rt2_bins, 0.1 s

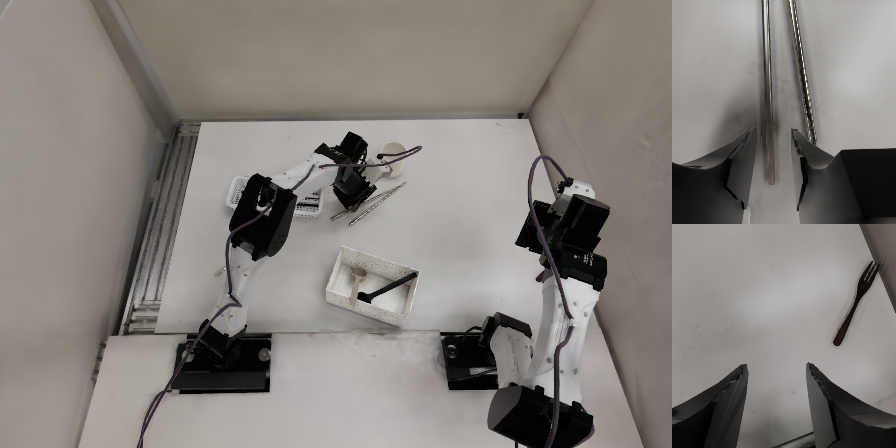R 205 -385 212, 69 -27 -67, -37 -93 0, 44. L 404 -2 36, 19 -40 -90, -87 -48 3, 30. Camera -173 53 951, 49 -1 -87, -2 -100 0

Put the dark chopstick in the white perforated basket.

0 128 128 128 128 128 128 131 128 128 125 128 128 128 172
